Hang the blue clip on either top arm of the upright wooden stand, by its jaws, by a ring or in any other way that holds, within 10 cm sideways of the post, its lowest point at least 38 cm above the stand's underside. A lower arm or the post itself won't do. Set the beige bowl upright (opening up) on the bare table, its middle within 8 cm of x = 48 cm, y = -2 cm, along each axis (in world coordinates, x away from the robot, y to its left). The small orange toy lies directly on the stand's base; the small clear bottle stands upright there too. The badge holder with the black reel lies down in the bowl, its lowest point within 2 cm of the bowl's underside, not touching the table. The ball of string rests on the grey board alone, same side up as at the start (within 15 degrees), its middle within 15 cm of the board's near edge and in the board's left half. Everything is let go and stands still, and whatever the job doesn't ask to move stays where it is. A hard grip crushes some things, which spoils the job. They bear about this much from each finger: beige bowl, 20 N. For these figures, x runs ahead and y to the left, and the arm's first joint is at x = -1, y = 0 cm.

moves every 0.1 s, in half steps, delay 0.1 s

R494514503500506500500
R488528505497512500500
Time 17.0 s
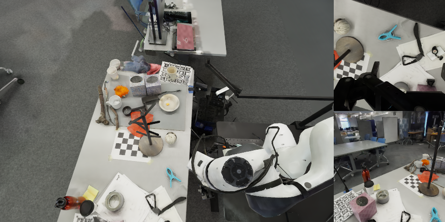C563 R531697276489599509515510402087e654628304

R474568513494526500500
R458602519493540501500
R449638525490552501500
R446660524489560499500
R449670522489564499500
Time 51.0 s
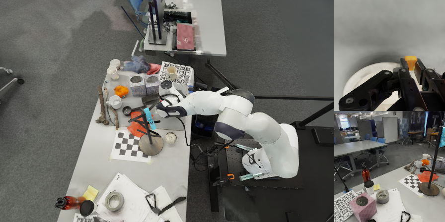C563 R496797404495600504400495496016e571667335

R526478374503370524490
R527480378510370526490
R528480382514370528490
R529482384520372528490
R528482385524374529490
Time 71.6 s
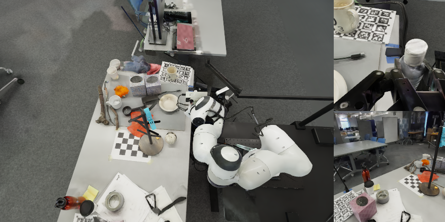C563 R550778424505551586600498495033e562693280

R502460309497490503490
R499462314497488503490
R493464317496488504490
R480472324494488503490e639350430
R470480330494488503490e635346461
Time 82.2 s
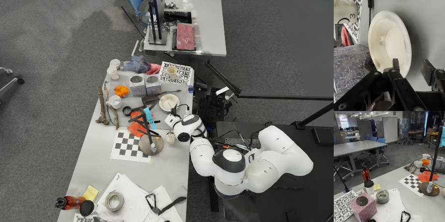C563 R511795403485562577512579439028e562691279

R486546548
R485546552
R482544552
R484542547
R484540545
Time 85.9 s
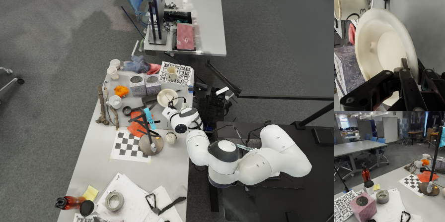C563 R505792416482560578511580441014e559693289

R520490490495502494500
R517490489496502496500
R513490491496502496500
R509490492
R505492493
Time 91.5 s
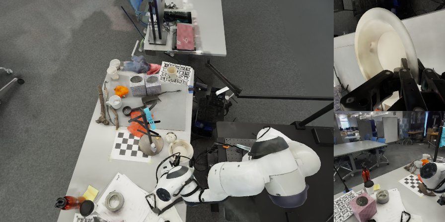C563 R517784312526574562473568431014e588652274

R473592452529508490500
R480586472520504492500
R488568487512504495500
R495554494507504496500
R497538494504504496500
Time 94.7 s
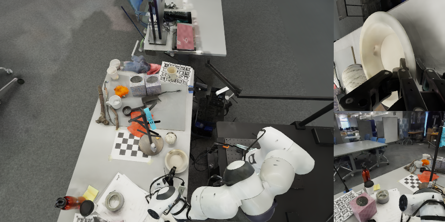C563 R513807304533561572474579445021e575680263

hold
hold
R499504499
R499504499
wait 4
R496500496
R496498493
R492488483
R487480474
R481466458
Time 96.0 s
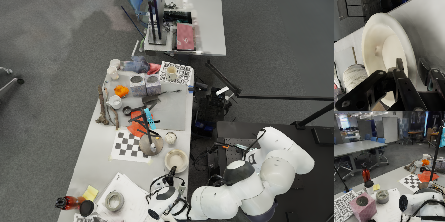C563 R513806303533561572474579444027e575679263

R477456448500498500500
R472446422490496495500
R466442401481492491500
R461448371458484484500
R459456351440476476500
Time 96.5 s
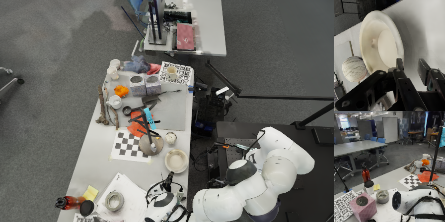C563 R506799289530567568477574437027e576675264

R458464344430470474500
R456470348425466474500
R453476351423462478500
R450482350422460482500
R449486343418456488500
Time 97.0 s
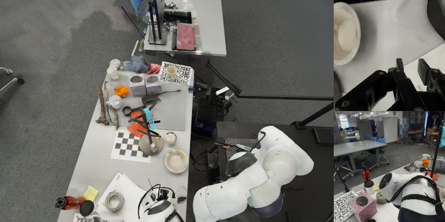C563 R498792260528588538500540408027e575670270

R448488336417452492500
R449490340422452498500
R452492349428452501500
R463498385445462502500
R473504417457472501500
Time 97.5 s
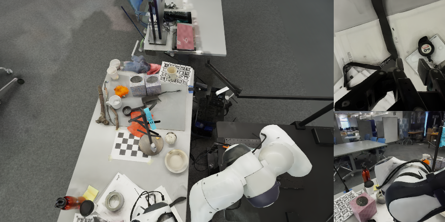C563 R491788234523597504524498403027e573668276

R481514452475482499500
R487522474485488498500
R489526485490492498500
R491528487493494498500
R492526488493494498500
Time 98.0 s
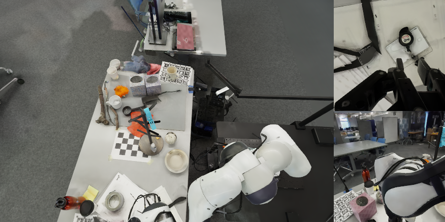C563 R489786227523597494532487406027e571669278

R492526488494494500500
R492524491
R493518495
R496508498
hold
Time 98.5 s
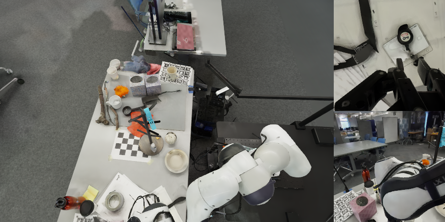C563 R488789225523597492534484407027e570671277

R497494503e498500507
R500494503e498498507
R501496504
R504498504
R504498504
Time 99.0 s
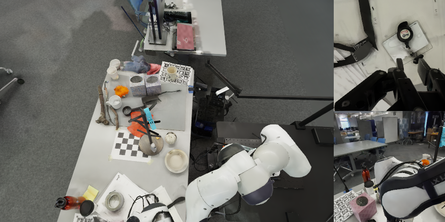C563 R487789225523597491534484407027e570672277

R504498504
R504498504
R506498503
R506498503
R506498503
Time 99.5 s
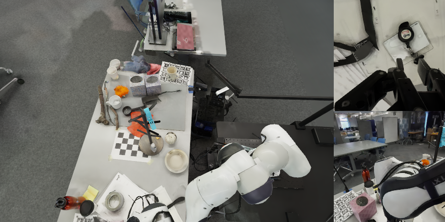C563 R487789225523597492535484408027e570672278

R506498503
R506498503
R504498502
R504498502
R504496502
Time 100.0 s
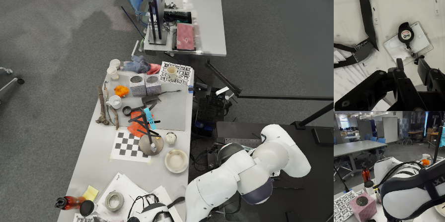C563 R488789225523597492534485407027e570672278

R503496503
R501496501
hold
hold
hold
hold
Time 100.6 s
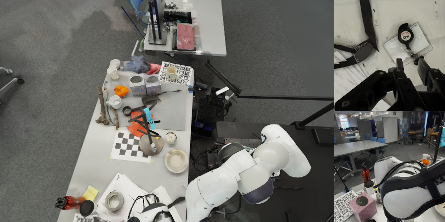C563 R488789226523597492534485407027e570671278

R504506502500500500530
R510510502500500500530
R524526503500502500527
R535538503500502500518
R542548502500502500510
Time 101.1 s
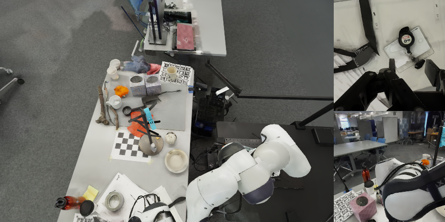C563 R490791226524597493534485407052e570671278

R547552501
R537550499
R529546496
R519540494
R510536491
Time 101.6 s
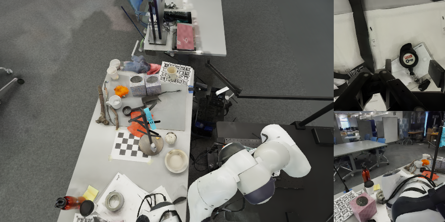C563 R498801227525597493534485407057e571670278

R505534490
R501532489
R496528487
R494526487
R491522487
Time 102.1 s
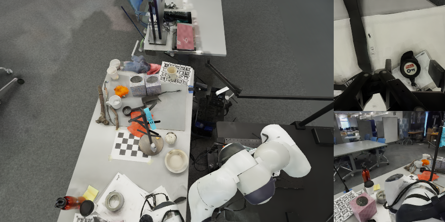C563 R500804228525597493534485407057e571670278

R489520488
R488518487
R488518487
R489516488
R491512490
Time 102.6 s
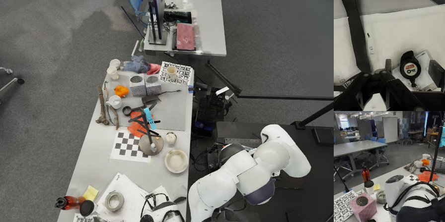C563 R500805227524597493534485407057e570671277

R490506492
R490502495
R492498500
R496498501
hold
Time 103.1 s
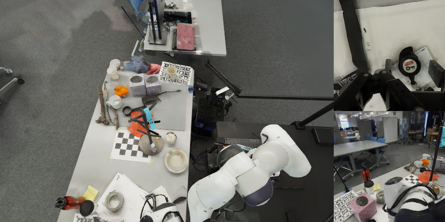C563 R499806226523597492533485407057e570673276

R504498502
R506498503
R506498503
R506498503
R506498503
R506498503
R506498503
R504498502
hold
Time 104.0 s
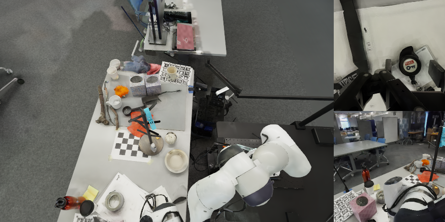C563 R499806226523597493533485407057e570673276

hold
hold
R501498501500500500460
R501498501500500500460
R501498501500500500460
R501498501500500500460
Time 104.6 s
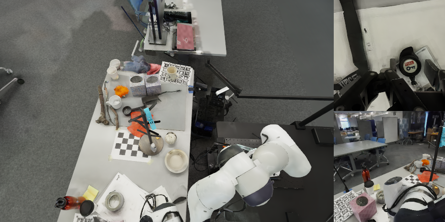C563 R499806226524597493533485407041e570673276

R501498501500500500465
R501498501500500500470
R501498501500500500470
R501498501500500500470
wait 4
R501490501
R501484501
R501458501
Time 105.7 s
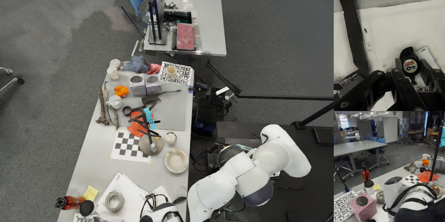C563 R499806226524597493533485407031e570672276

R503436500
R503418500
R504410502499500501490
R506426503
R507446505
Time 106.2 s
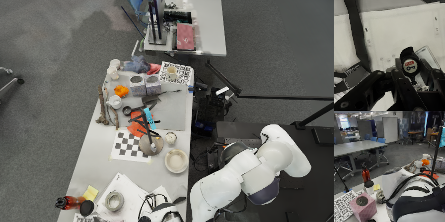C563 R498795226523597492533485407031e573667277

R507472505
R506492503
R504502502
R501504501
hold
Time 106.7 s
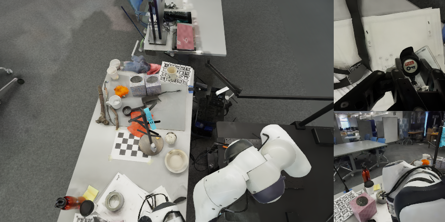C563 R499790226523597492534485407031e575663279

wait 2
R501500516500508500490
R506500530501514501490
R516498574503532503490
R525494607503548506490
R537490642504564507490
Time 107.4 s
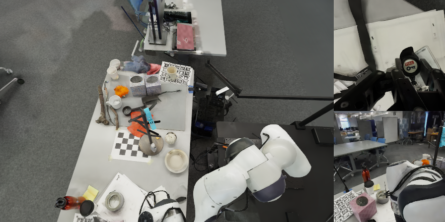C563 R500791231523597491526485405031e576661280

R548486662504572507490
R554482670504576507490
R560480670502578509490
R560480667501578507490
R560480664500578506490
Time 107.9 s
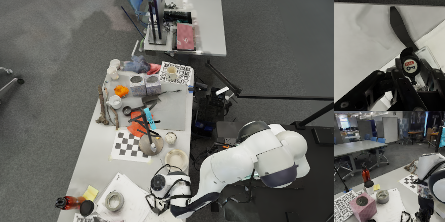C563 R506790262515598485482488402031e583649291

R558482661498578504490
R553482660498578504490
R548484657497576503490
R544486652497574503490
R534500626497564503490
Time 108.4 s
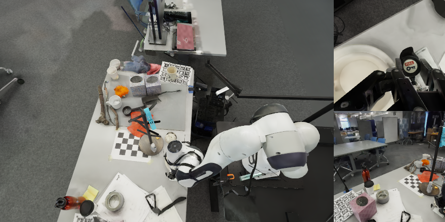C563 R516789295506597478437486423031e591640301

R525512602497552503490
R511520557499532501490
R500526527500518503490
R491520508503506503490
R484516501
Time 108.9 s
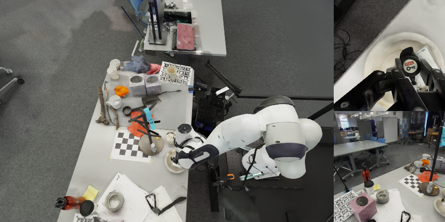C563 R522791311500597474418485444031e594638307

R483514499
R483512499
R483512499
R483512499
R485512498
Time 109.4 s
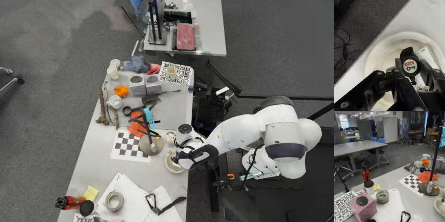C563 R522792311500597475418485445031e593639307

R487508501
R489504502
R490500504
R493498504
hold
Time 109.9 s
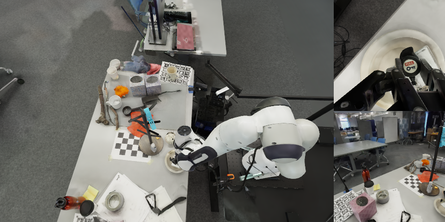C563 R520793311499597476419485444031e592640307

hold
R503500497
R503500497
R503500497
R504500499
R504498499
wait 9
R501504501
R501512501
R503526500
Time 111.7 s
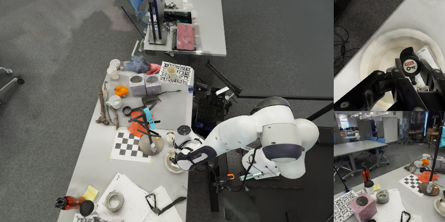C563 R520793311499597475419485444031e591640307

R501540501
R500552500
R494558503
R488554505
R484546506
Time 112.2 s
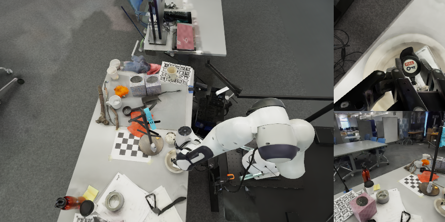C563 R523799310500596474419485444031e588642307

R480536508
R480526508
R480518508
R481514506
R483510505
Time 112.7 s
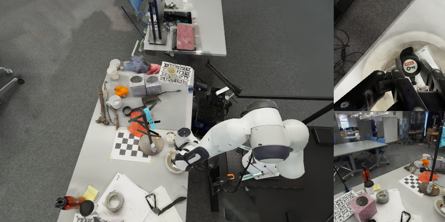C563 R523803310501596474419485444031e584645307

R483510505
R487510504
R491508502
R494506503
hold
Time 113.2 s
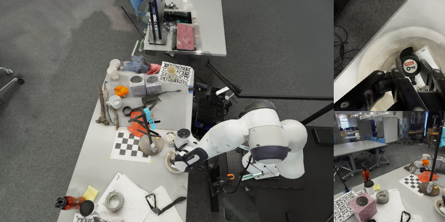C563 R521804311499597476419485444031e583646307

hold
hold
hold
hold
R503498500500500500522
R501498499499500501522
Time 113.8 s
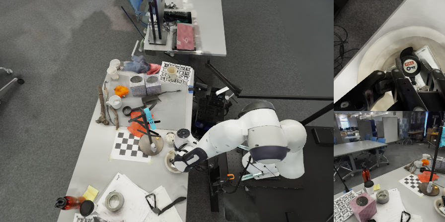C563 R520804311499597476419485444031e583646307

R501498499499500501522
R503498500500500500515
R503498500500500500506
hold
hold
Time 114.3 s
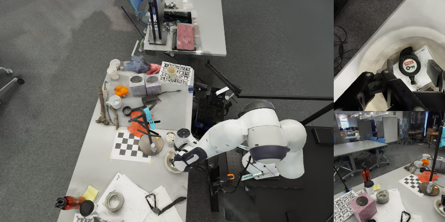C563 R520804311498597475419484444053e583646308

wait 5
R503492500
R503486503
R504468507
R504450510
R505418514
R511390515
R515366513500496497500
R518350511499494499500
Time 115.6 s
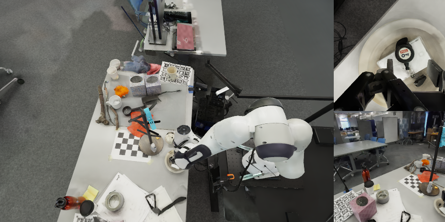C563 R518796314497597476420483443053e589642308

R519372515501476504500
R519400524504458510500
R515446540509428519500
R510482553513402523500
R504506567519386526500
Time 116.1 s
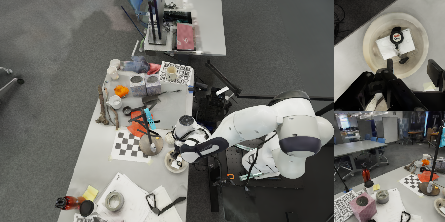C563 R517776319493597478439478424053e603633310

R498516578523380531500
R491520579525380531500
R487524574526380528500
R482528573529378525500
R478528571531376526500
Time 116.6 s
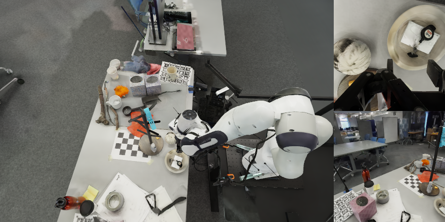C563 R516778332487598483512485402053e603633313

R474528575533374524500
R471528575536372524500
R470526574533382521500
R470524568532392517500
R472520552525416512500
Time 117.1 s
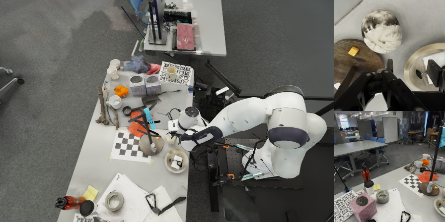C563 R514781344481598491578510438053e599636317

R474516540519434509500
R479512525513458505500
R481510515508476503500
R484508509506488500500
R485506508503494500500
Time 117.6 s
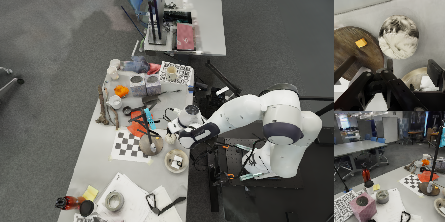C563 R512783350478597494593519468053e597637320

R487506506
R488506508
R490506507
R493506507
R496504504
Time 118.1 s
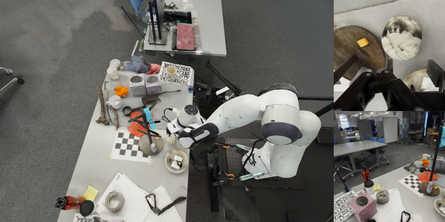C563 R511783350478597494594519470053e597638321

hold
hold
hold
R501498499
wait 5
R501498499
R501498499
R501498499
R501498499
R501498499
R501498499
R501498499
R501504501500502500535
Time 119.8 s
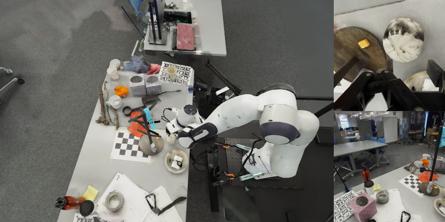C563 R510784351478597494594519471053e596638321

R501512504500502500535
R498532513500504500532
R498550521500506500524
R495568524499506499514
R489578524499506499506
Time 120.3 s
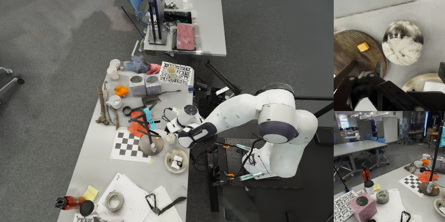C563 R511786352478597495593519469085e594640322

R481578518
R475574512
R476566506
R476560503
R479554503
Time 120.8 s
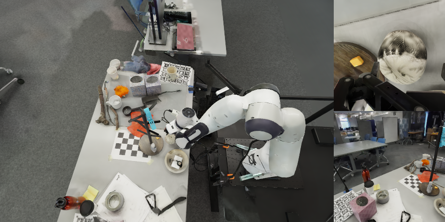C563 R510797354479598495592518466088e587646327

R481548503
R486540505
R488532505
R491524505
R494520505
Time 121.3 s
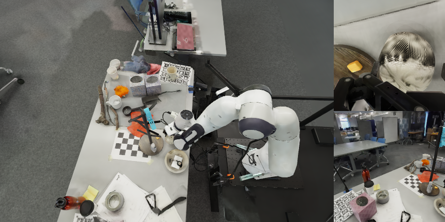C563 R508803354479598495592518465088e583650329

R496518504
R496516504
R496516504
R496514504
R497512503
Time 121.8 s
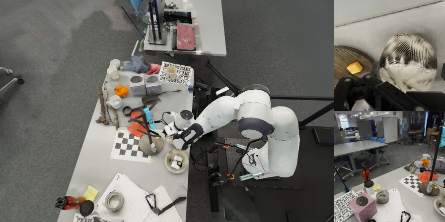C563 R508804354478598495592519466088e582651330

R499508501
hold
hold
R500494500
R500494500
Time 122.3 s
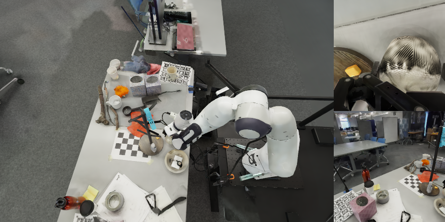C563 R507806354479598495593519467088e581652330

R500494500
R500494500
R501494499
R501494499
R501494499
R501494499
R501494499
R501496499
R503496497
R503498497
R504498499
R506500497
R506500497
R506500497500500500460
R504500499500500500460
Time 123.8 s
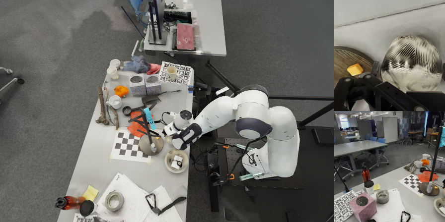C563 R507805354478597495593519467085e581652330

R501500499500500500460
R501502499500500500460
R500502500500500500460
R500502500500500500460
hold
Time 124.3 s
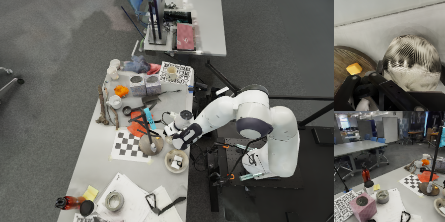C563 R507805354478597495592519467077e582651330

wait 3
R500490500
R500478500
R500448500
R500418500
R503412500
R506418497
R509442495
R510468493
